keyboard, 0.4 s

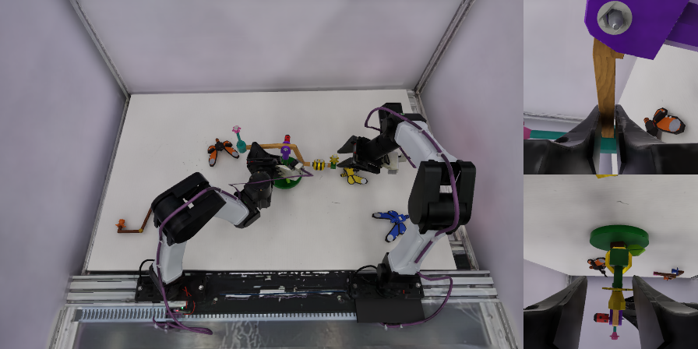R 226 852 515, -43 89 11, -16 4 -99, 46. L -39 821 543, 13 1 99, 25 97 -4, 12. Camera 968, -3 88 48, 100 3 0

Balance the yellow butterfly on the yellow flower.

R> d36 f16 w8 q11 l10 L> a1 r14 i1 j9 x12
